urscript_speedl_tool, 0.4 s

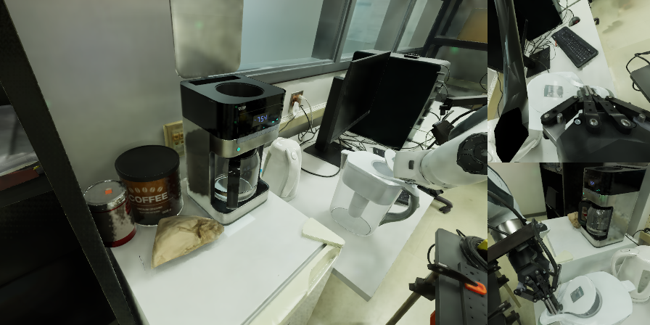R 523 383 551, 36 65 67, 57 42 -71, 0. Camera 645, 4 55 84, 100 -8 0

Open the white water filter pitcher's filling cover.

speedl(in_tool([0.001, -0.017, -0.002, 0.00, 0.00, 0.00]), a=5)
rq_move(254)
